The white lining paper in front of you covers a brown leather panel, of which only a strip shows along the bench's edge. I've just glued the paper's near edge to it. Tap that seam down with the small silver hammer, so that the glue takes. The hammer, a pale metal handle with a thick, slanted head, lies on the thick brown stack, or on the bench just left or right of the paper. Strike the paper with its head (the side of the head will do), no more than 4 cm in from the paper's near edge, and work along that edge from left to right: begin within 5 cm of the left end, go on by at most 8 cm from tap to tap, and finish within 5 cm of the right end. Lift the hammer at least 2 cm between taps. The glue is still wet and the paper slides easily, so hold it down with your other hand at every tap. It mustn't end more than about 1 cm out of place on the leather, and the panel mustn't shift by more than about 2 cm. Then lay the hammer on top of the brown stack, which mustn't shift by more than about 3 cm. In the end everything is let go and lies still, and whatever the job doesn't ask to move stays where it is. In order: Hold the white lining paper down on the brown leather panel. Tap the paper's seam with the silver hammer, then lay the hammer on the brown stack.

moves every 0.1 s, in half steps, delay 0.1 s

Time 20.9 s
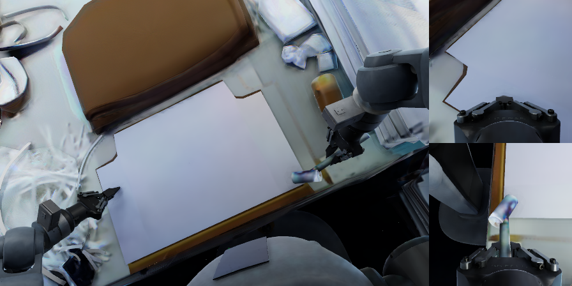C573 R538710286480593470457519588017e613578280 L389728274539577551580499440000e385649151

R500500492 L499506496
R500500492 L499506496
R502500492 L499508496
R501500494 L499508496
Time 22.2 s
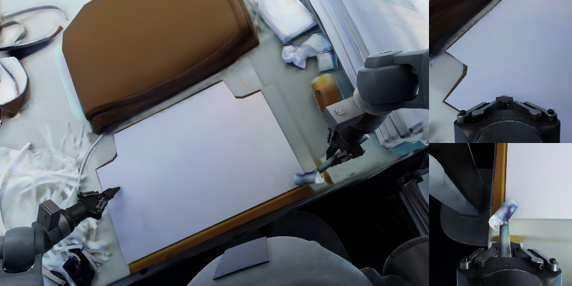C573 R537710285480593469458520588017e612578281 L389728274539577551580499440000e385649151

R420454475501494506490 L499506496
R430476475501496504490 L499508496
R436486474499498504490 L499508496
R432488473 L499506496
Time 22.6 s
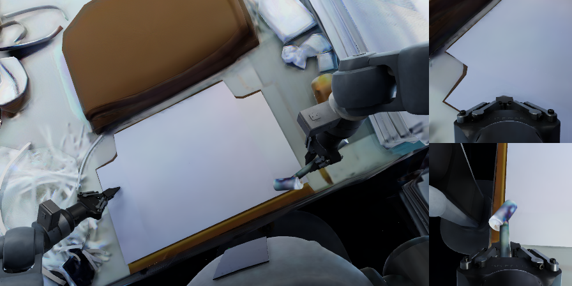C573 R522702280478592469456519588017e607575285 L389728274539577551580499440000e385649151

R432490475497498503490 L499506496
R432492473497496503490 L499508496
R434496476499496504490 L499508496
R432498473499496504490 L499506496
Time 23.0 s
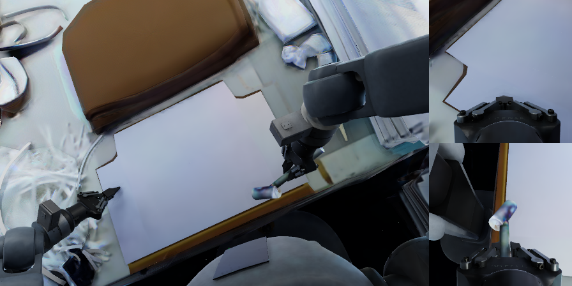C573 R509700275476591467455520587017e597574293 L389728274539577551580499440000e385649151

R433498471499498504490 L499506496
R432500473499498504490 L499508496
R432500473499498504490e425490533 L499508496
R432502475499498504490e422488530 L499506496
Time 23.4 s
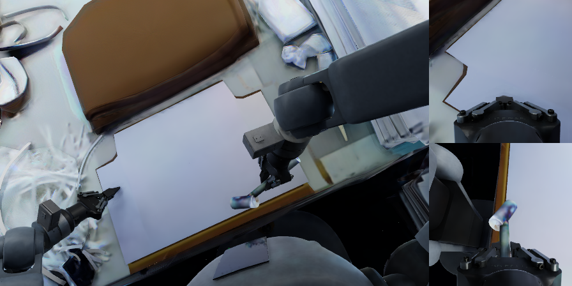C573 R495699269474590466454519587017e586575300 L389728274539577551580499440000e385649151

R431502479499498504490 L499506496
R429502479499498506490 L499508496
R431504479499498506490 L499508496
R429504477e422500518 L499506496
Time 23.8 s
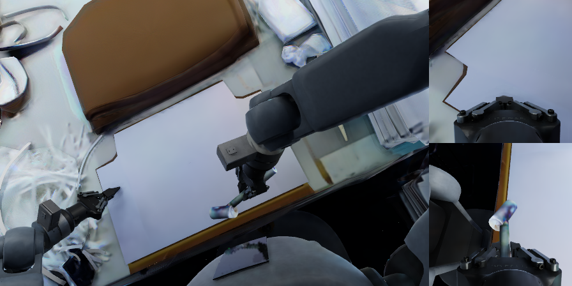C573 R482700264472589464452519586017e571575306 L389728274539577551580499440000e385649151

R427506476499498504490e415496515 L499506496
R427504478501496506490 L499508496
R429506479 L499508496
R427506476499500506490 L499506496
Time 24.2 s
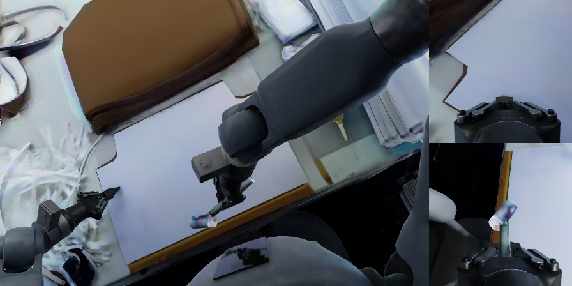C573 R468701258470588463451519585017e557576309 L389728274539577551580499440000e385649151

R427506476499498506490 L499506496
R427508476e435522507 L499508496
R426506474499500506490 L499508496
R427508476499500506490 L499506496
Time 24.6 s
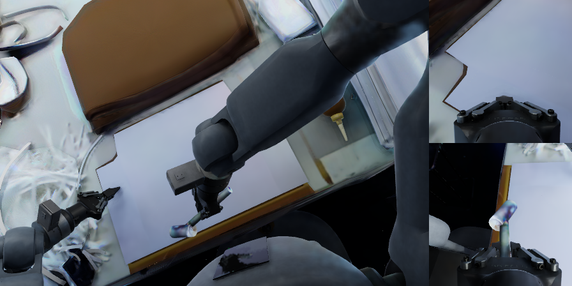C573 R455702252468587462450519584017e544580311 L389728274539577551580499440000e385649151

R425508476499500506490 L499506496
R424508473499498506490 L499508496
R428510474e450548504 L499508496
R428510474499500506490e454554503 L499506496
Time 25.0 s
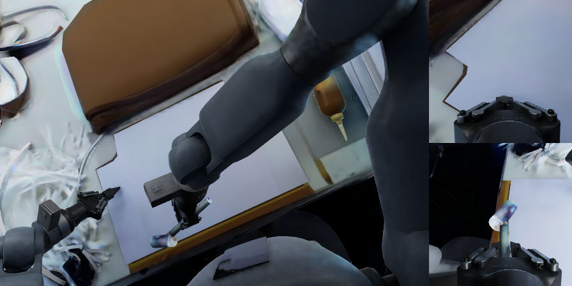C573 R442704246467586461448518584017e532586311 L389728274539577551580499440000e385649151

R424510472498500508490 L499506496
R430510473499500506490 L499508496
R452504486 L499508496
R461504490e480532500 L499506496
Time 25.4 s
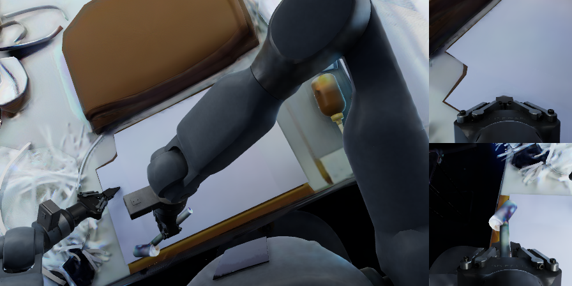C573 R430706240465584459447518583017e523595311 L389728274539577551580499440000e385649151

R461506490e484540501 L499506496
R461506483 L499508496
R468504489499500504490 L499508496
R471502492 L499506496
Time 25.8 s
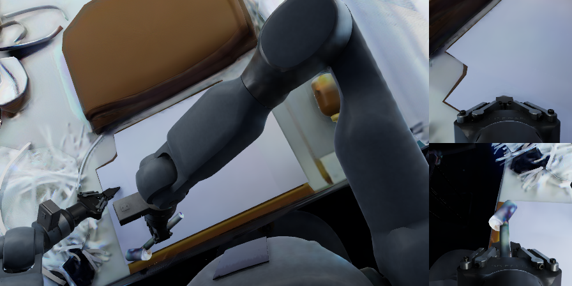C573 R424708238464584459447518583017e520602311 L389728274539577551580499440000e385649151

R477500493 L499506496
R477500493 L499508496
R479500493 L499508496
R479500493 L499506496
